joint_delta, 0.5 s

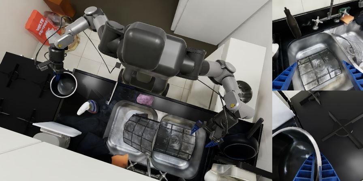R joints 38 -40 -54 -114 99 -59 92, 250 -572 78, 73 -11 -68, -42 -85 -31, 8. L joints 19 50 56 -123 -88 -77 -65, 339 415 189, 75 -31 -58, -37 -93 2, 102. Camera 316 23 1099, -15 -5 -99, -30 95 0

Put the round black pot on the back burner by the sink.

R462461521539550511559492
